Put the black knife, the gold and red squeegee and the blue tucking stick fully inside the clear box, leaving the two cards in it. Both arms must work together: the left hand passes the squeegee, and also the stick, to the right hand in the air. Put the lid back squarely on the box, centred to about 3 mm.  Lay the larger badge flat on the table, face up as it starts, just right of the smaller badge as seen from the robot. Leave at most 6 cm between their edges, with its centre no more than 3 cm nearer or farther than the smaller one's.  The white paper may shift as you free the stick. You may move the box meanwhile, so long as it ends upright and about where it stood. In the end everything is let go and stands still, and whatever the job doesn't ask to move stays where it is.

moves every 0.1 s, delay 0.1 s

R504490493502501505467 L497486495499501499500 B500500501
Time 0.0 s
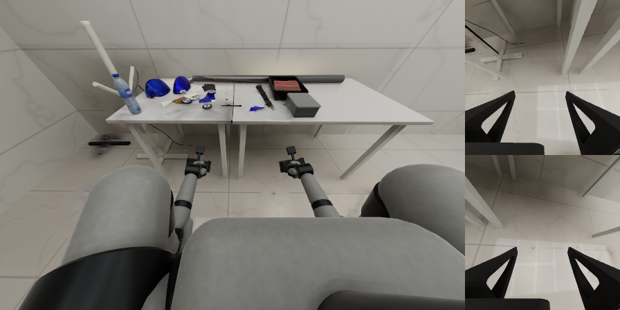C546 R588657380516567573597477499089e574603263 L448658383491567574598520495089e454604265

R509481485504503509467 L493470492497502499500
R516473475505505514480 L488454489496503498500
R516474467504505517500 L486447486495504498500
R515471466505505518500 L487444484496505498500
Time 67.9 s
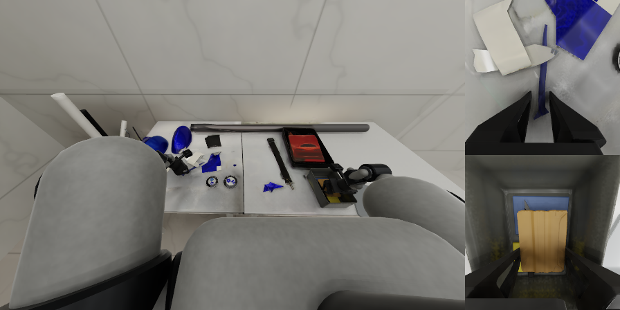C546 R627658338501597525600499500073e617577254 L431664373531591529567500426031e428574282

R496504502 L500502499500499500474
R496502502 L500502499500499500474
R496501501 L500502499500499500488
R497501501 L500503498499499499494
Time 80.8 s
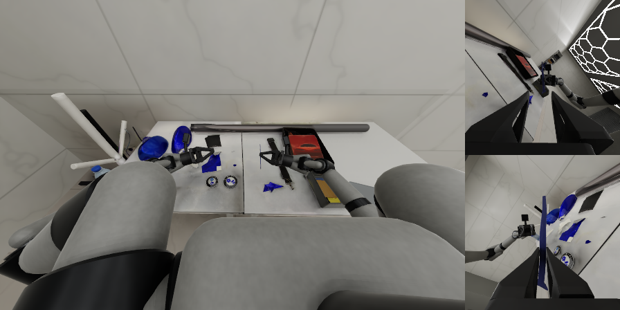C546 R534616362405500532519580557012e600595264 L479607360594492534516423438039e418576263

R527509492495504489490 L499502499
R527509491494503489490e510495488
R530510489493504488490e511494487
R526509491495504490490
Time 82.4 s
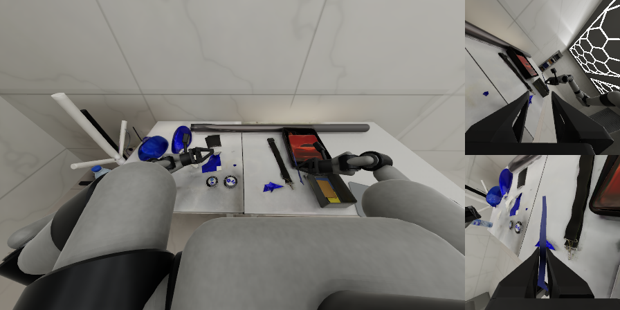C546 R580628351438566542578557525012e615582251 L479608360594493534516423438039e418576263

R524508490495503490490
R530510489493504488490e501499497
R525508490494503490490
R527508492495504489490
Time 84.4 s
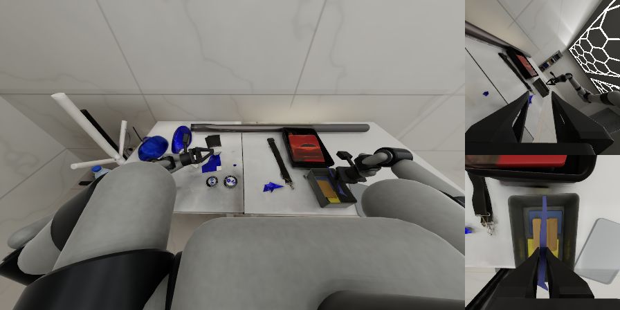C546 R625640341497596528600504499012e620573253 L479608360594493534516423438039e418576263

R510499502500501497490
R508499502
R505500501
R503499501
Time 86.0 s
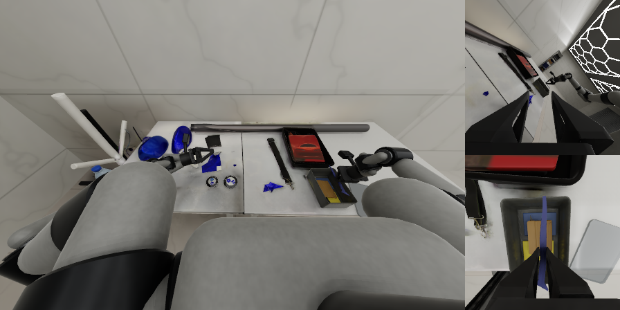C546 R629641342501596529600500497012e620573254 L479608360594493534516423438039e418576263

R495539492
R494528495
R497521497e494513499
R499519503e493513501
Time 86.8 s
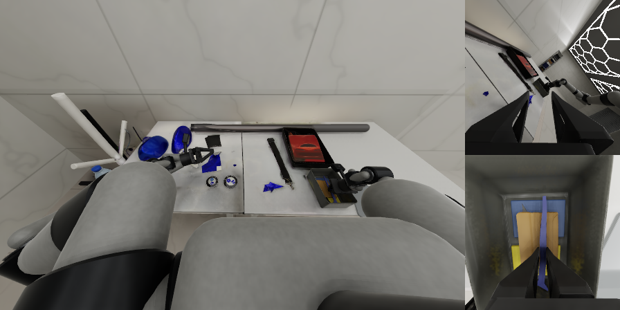C546 R628658339501595530600500497012e617579252 L479608360594493534516423438039e418576263

R498500502501499501518
R497502500501499501518
R497502500500499501515
R497503498
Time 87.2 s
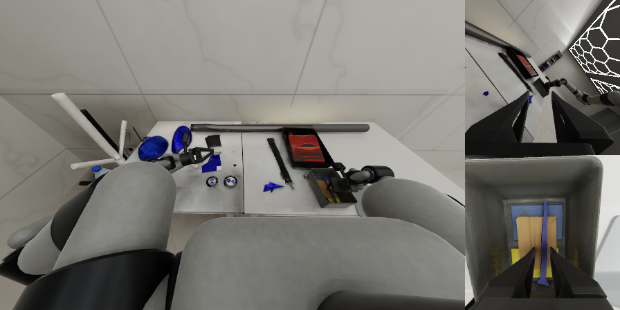C546 R629658340501595532600500497027e617579252 L479608360594493534516423438039e418576263

R497501499
R498501499
R498501499
R498502499
R499502499
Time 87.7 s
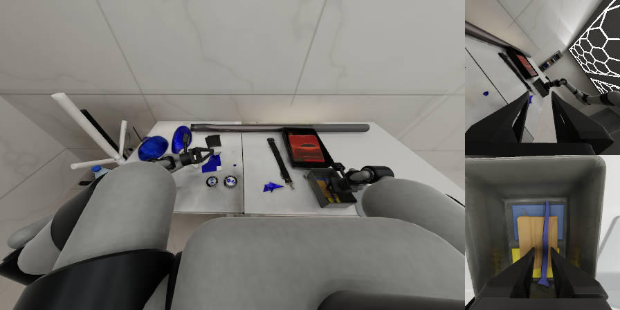C546 R628658340500595532600500498028e617579252 L479608360594493534516423438039e418576263

R500496500
R501491500
R500480500
R500471500e501501493
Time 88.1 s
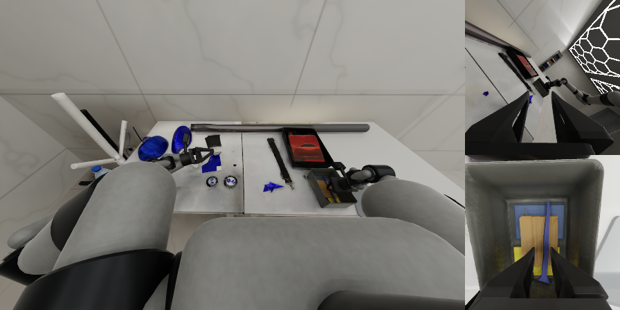C546 R628655340500595532600501498028e617579251 L479608360594493534516423438039e418576263

R501467498501501500500e500503490
R500468495502503502500
R502480487504506506500
R507489484507508508500
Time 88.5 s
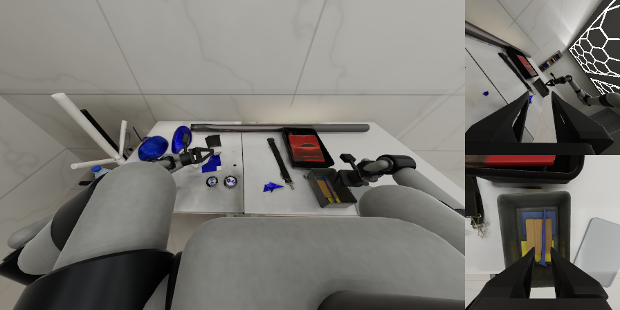C546 R629640340500594535600502496028e617579247 L479608360594493534516423438039e418576263

R507501477508510512500
R506505476510511513500
R508505477511511513500
R509503479512511513500
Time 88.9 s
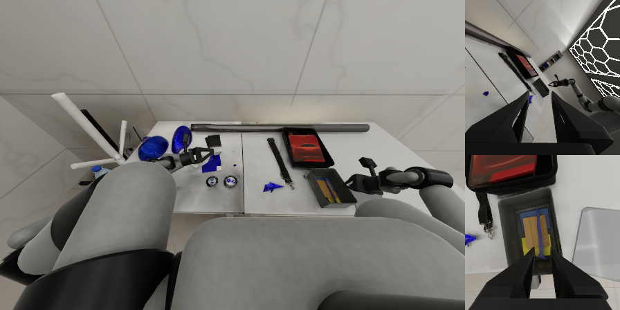C546 R634638332493588548597517483028e612585235 L479608360594493534516423438039e418576263

R510501480512512513500
R512502479512512513500
R513502479512512512500
R514501479512513512500
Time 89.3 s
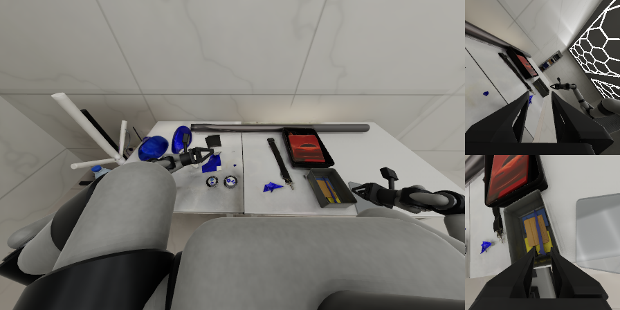C546 R638637325488578562591534475028e605590226 L479608360594493534516423438039e418576263

R513500480512513513500e474519489
R514499480512513512500e474519494
R515500479511513512500
R515498481512512512500
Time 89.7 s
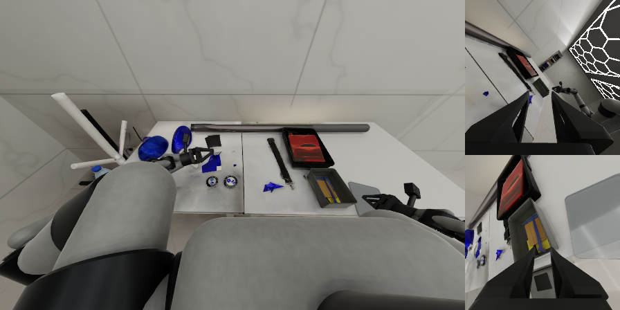C546 R644636316488563577577555467028e595597220 L479608360594493534516423438039e418576263

R515497481513512512500
R515497481513512512500e479514503
R514502481513513512500e479515507
R513506484512513512500
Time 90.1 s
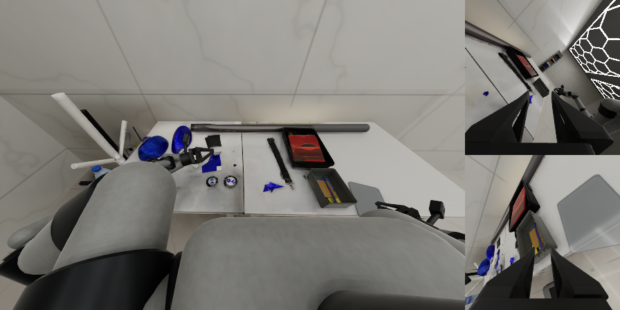C546 R649635309491549587563570467028e589600218 L479608360594493534516423438039e418576263

R511509488513512512500
R512511491514512511500
R511515491513513511500
R510517492513513512500e488511516
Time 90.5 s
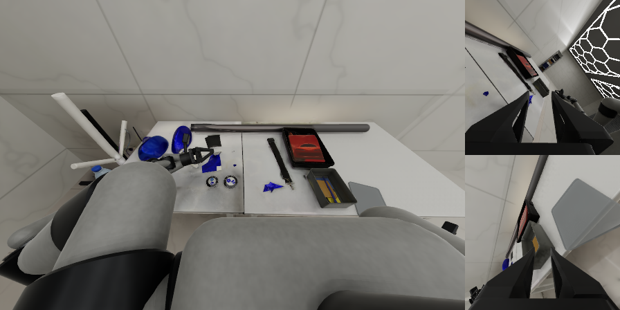C546 R655639302502532595543585470028e582604221 L479608360594493534516423438039e418576263

R510517493513512512500e490510518
R510518493513512511500
R510518492513512511500
R509517492512512511500
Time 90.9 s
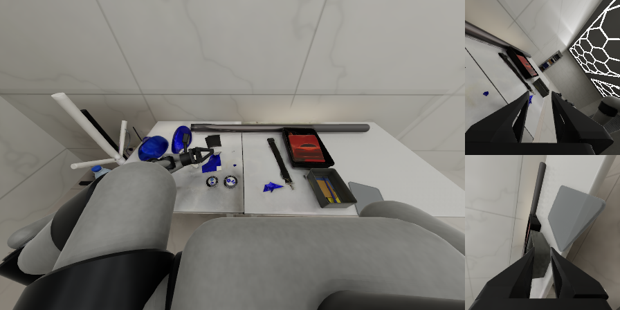C546 R658645298512519598526594479028e579607226 L479608360594493534516423438039e418576263

R507510497508508507500
R506507499507506505500
R507506499508506505500
R506509497507507506500
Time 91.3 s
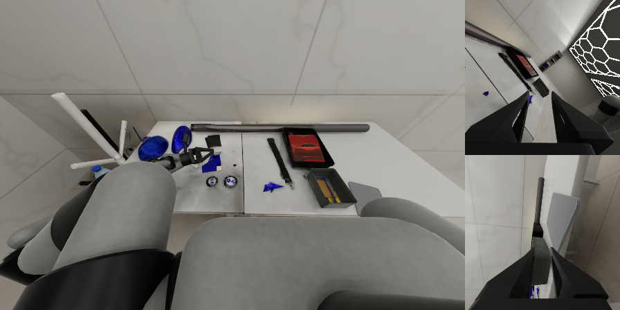C546 R660652295523508597511599489028e578608230 L479608360594493534516423438039e418576263

R506506498506506504500
R505502501505503502500
R504504500504503503500
R505503499504504503500
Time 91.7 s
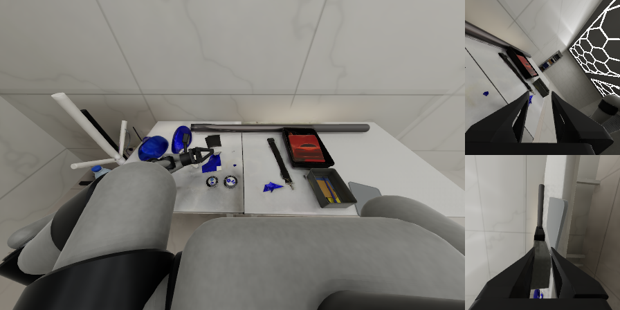C546 R661655293528504596505600495028e579608232 L479608360594493534516423438039e418576263

R505503499505505503500
R505504499505505503500
R504503500503503502500
R502501502
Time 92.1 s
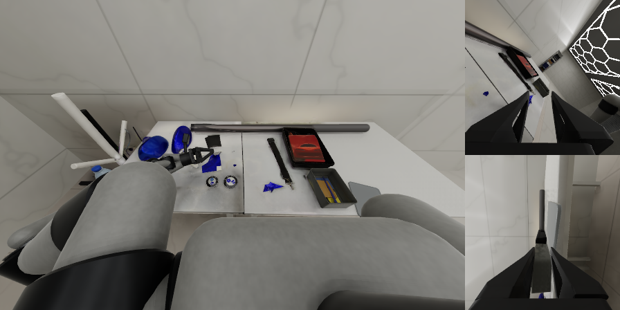C546 R663656292532501595501600499028e580608233 L479608360594493534516423438039e418576263

R503499502
R503499502
R503499502
R502498502
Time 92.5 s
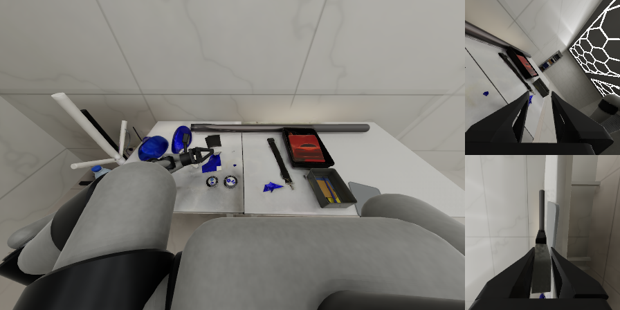C546 R663657292533500595500600499028e580608233 L479608360594493534516423438039e418576263

R501499502
hold
hold
hold
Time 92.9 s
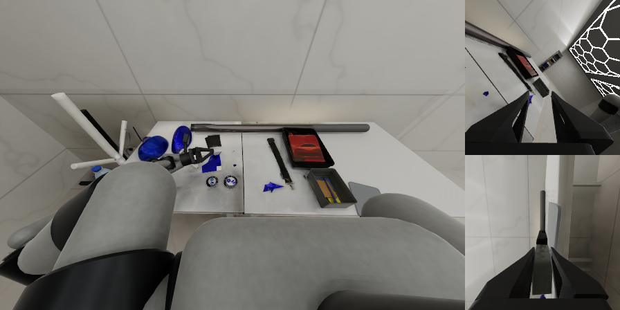C546 R663656293533499594501600500028e580608234 L479608360594493534516423438039e418576263

hold
R501507502
R501513503
R501516506
R503515507
R503510510
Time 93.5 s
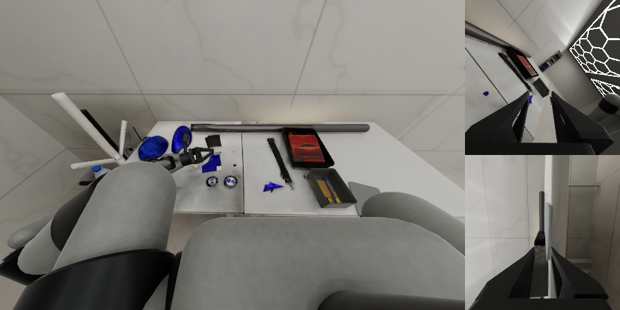C546 R664661294534499594500600501028e583608236 L479608360594493534516423438039e418576263

R504506512
R505502513
R504502513
R505501512
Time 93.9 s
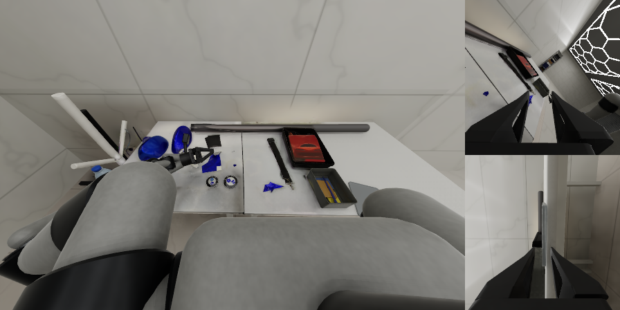C546 R665663298534499594500600501028e586607239 L479608360594493534516423438039e418576263

R504502512
R503501510
R502500509
R501502504
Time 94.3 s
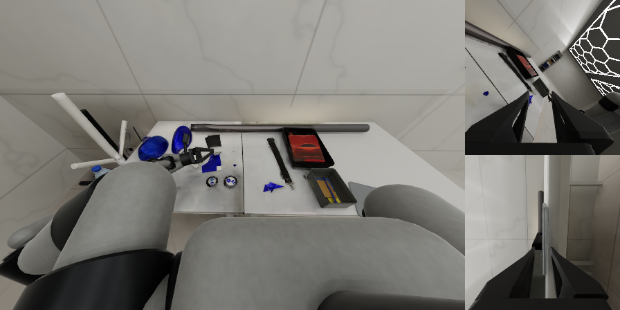C546 R667663303534499594500600501028e589605243 L479608360594493534516423438039e418576263

R500503501
R500502499499500500473
R499502499500500500473
R498503499499499500486
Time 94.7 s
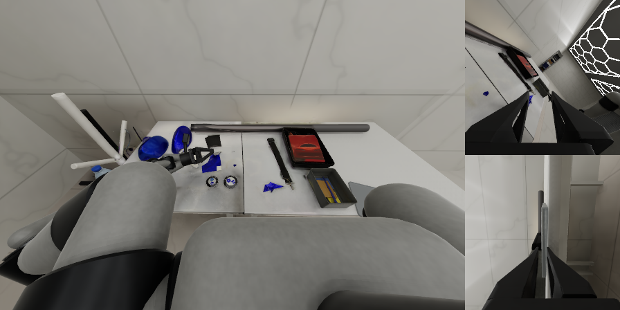C546 R667663304534499594500600501014e590605244 L479608360594493534516423438039e418576263

R499502500499499500493
R499502499500499500494
R499502499500500500494
hold
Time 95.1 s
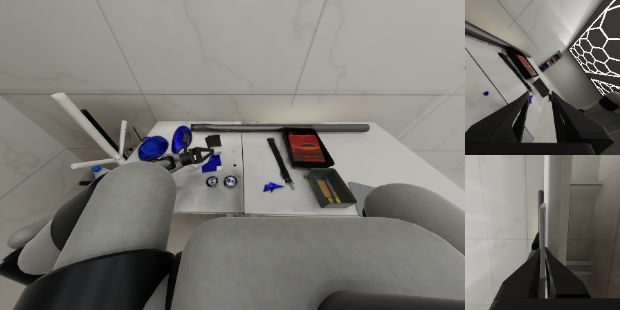C546 R667663304533499594500600501007e590605244 L479608360594493534516423438039e418576263

R499502500
R499496500
R500489500
R499476500500499501494
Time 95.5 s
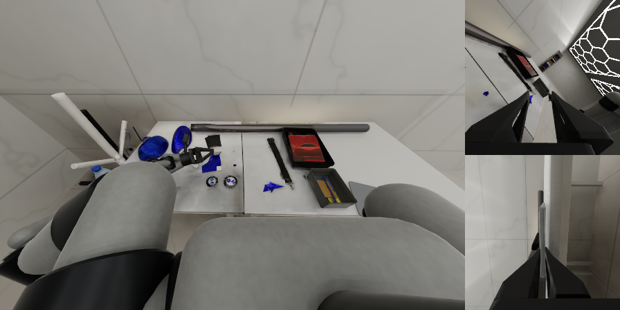C546 R667661305534499594501600501007e588606244 L479608360594493534516423438039e418576263

R498469498
R497459498501498501494
R496455499501498502494
R490460501501497502494
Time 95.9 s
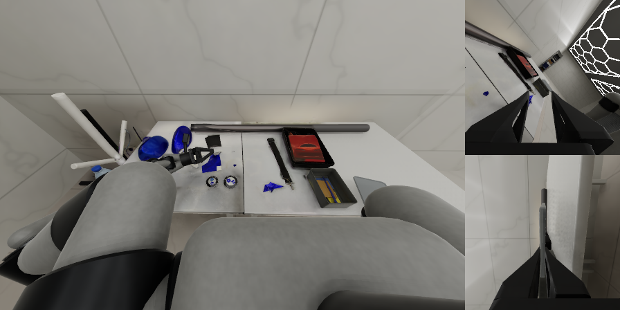C546 R667649305532501595500600499007e583608241 L479608360594493534516423438039e418576263

R483466507501495503494
R472480514501493504494
R467487516501493503494
R471495512500494503494
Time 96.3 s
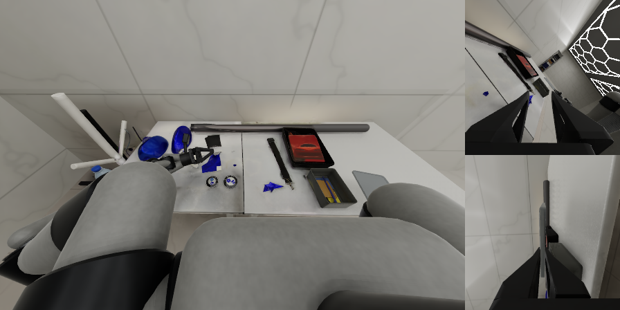C546 R660637307524505597497600496007e576610244 L479608360594493534516423438039e418576263

R471496511501494503494
R469495512501493503494e485505501
R469495513501493503494e486505498
R469498511499493503494
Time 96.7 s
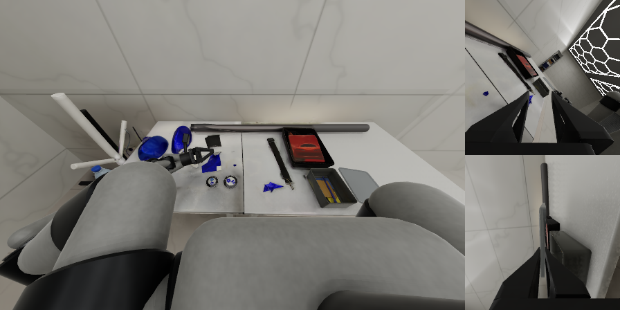C546 R648635312516507599493600494007e569611247 L479608360594493534516423438039e418576263

R471501507499493503494
R475498508500494503494
R481495508501496502494e491503492
R488493507502498501494e495503485
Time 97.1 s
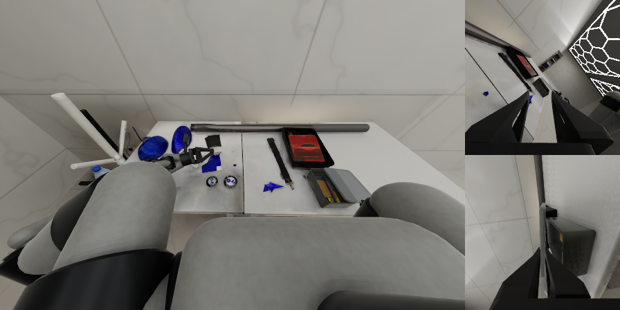C546 R637636315506510599490599490007e565612248 L479608360594493534516423438039e418576263

R491500501500498501494
R493502497499499501494
R492497502501498500494
R491496503502498500494e498502487
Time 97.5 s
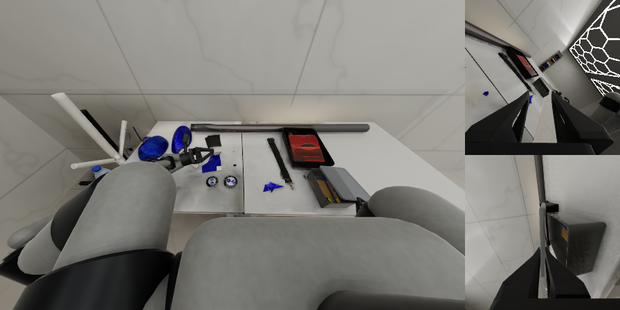C546 R634636317504511599489599489007e563613245 L479608360594493534516423438039e418576263

R491497503501497501494e499502484
R494499500
R496498499
R495498501501499500494
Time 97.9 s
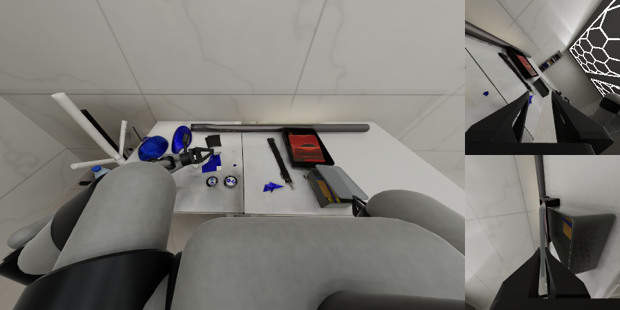C546 R630635318500511599488599489007e562613242 L479608360594493534516423438039e418576263

R498500500e501501489
R499500499e502501489
R501497497
R501495499
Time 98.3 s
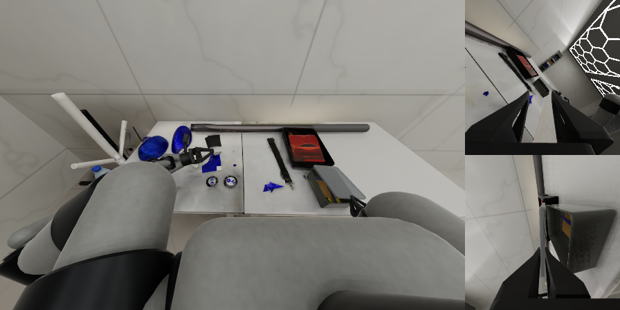C546 R629636319499512599488599488007e562613240 L479608360594493534516423438039e418576263

R501495500
R501496499
R501498499
hold
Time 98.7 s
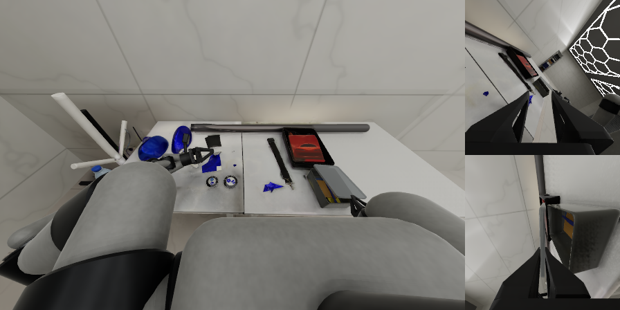C546 R629635319499511599488599489007e562613240 L479608360594493534516423438039e418576263

hold
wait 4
R501502502500500501494
R502504504500501502494
R501507504
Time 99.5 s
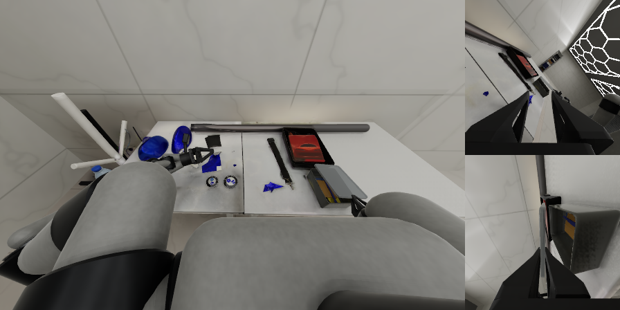C546 R629634319500510600488599490007e562613239 L479608360594493534516423438039e418576263

R500510502
R498511503e504500492
R498513502e505500491
R498516498
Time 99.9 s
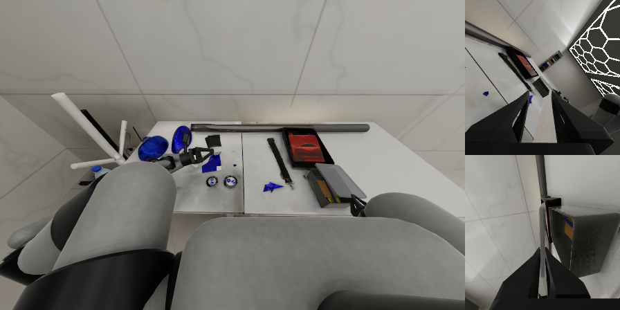C546 R630636320500508600487599492007e563613238 L479608360594493534516423438039e418576263

R499516498
R498515499
R497513500
R498509500
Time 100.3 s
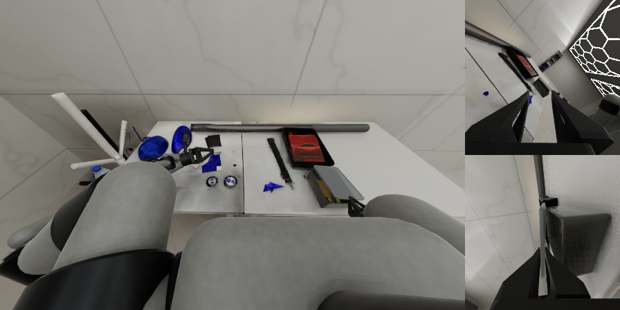C546 R630640320500509600487599492007e564613237 L479608360594493534516423438039e418576263

R499507500
R498506500
R498506500
R496506500
R493507500
R490506500
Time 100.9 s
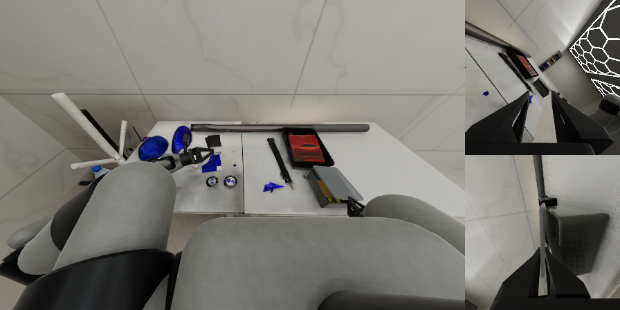C546 R629640320501509600487599491007e564613236 L479608360594493534516423438039e418576263

R488506499498499500494
R489506499
R490506500
R492506500497499499494
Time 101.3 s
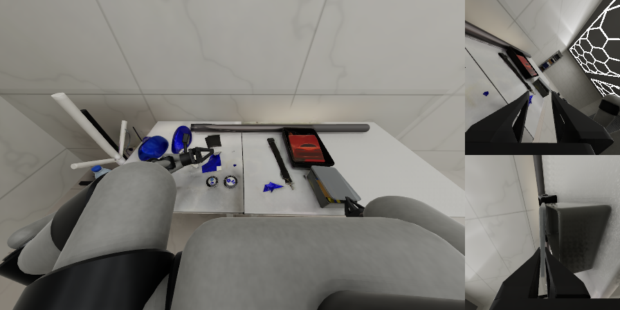C546 R626640320500509600487599491007e561613236 L479608360594493534516423438039e418576263

R495506499497499497494
R497507499497499495494e500500489
R497507499497499493494e501499488
R498507498496498493494
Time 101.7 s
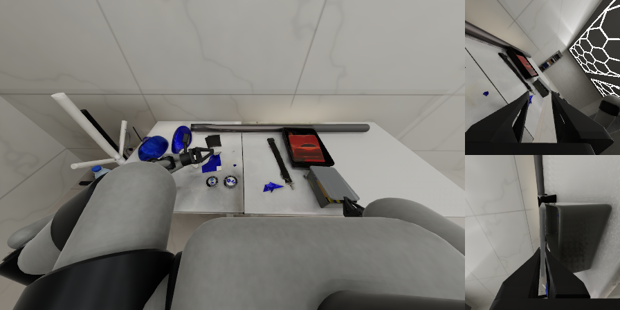C546 R625641320501510599493599490007e560613234 L479608360594493534516423438039e418576263

R498506498497498495494
R498506497498499498494
R498506496
R498505494
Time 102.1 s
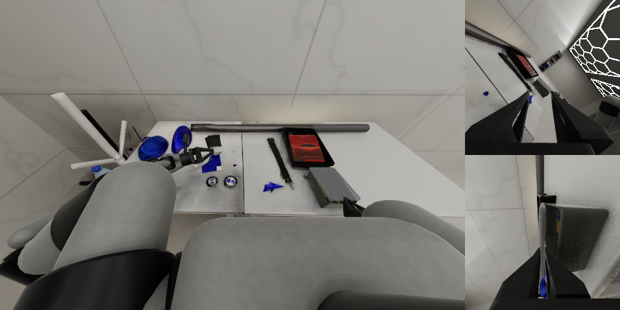C546 R625641319500512599498599488007e561613231 L479608360594493534516423438039e418576263

R498506492
R498506493
R498506494
R498505496
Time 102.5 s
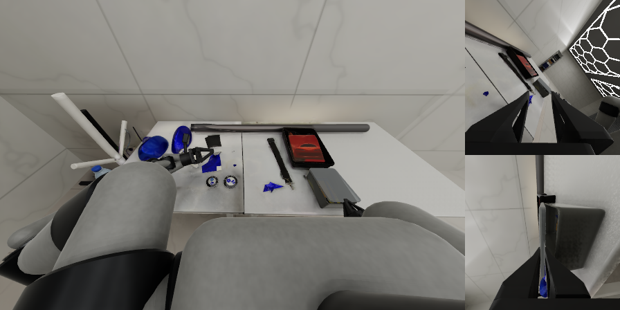C546 R625642318500512599498599489007e560613230 L479608360594493534516423438039e418576263

R498505496
R498504497499499500514
R498503497499499500506
R498503495e496501503
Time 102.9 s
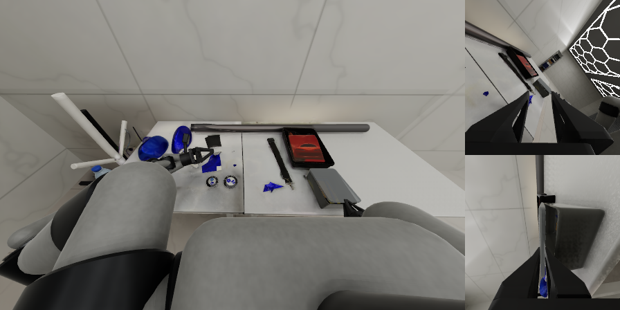C546 R625642317500512599498599488012e560613230 L479608360594493534516423438039e418576263

R497502493e495501502
R498502492
R498501492
R498501488500500500532
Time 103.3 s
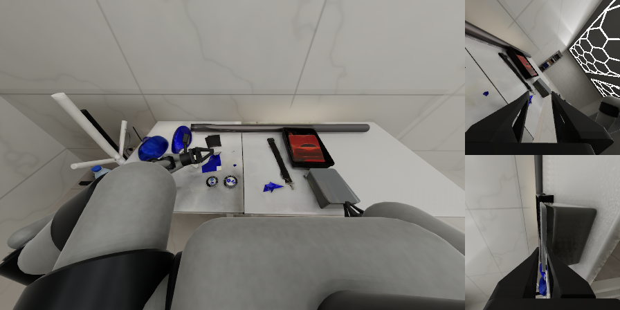C546 R625642314500513599499599487013e560613229 L479608360594493534516423438039e418576263

R498502486499500500532
R499500484500499500520
R499498483
R504490483
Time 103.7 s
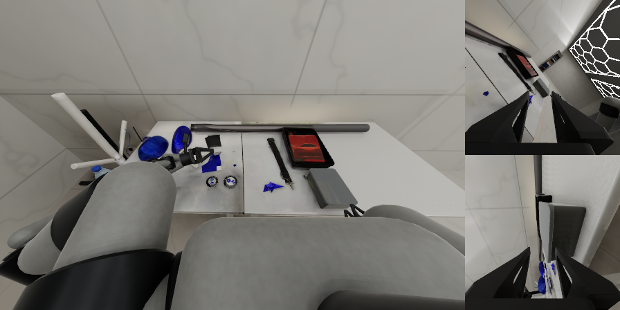C546 R625642309500513599499599487044e559612226 L479608360594493534516423438039e418576263

R507483485
R509480491
R508480496
R504488501
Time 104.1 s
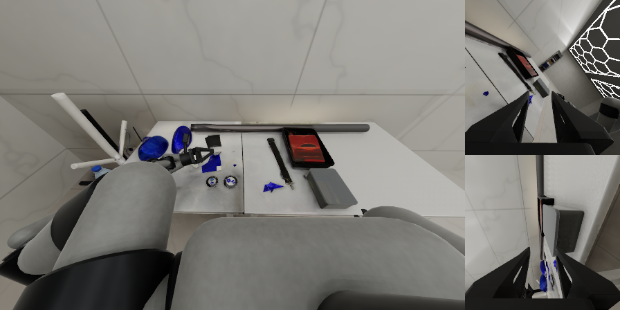C546 R628636302500514599499599486044e560611224 L479608360594493534516423438039e418576263

R501496503
R499501502
R499501502
R499500502
R499500502
R499501501
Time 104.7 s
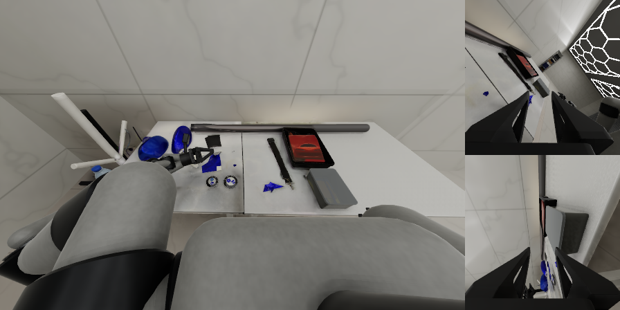C546 R629634302500513599499599487044e561611225 L479608360594493534516423438039e418576263

hold
hold
hold
hold
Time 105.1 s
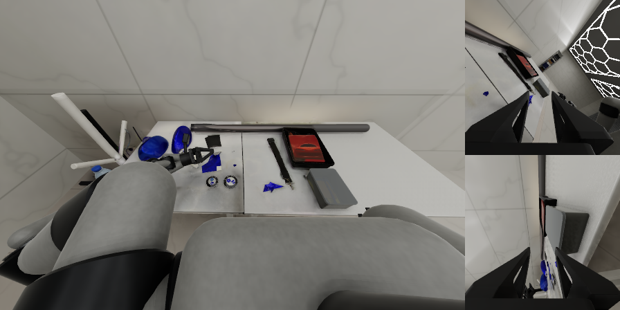C546 R629634302500513599499599487044e561611225 L479608360594493534516423438039e418576263

hold
hold
hold
hold
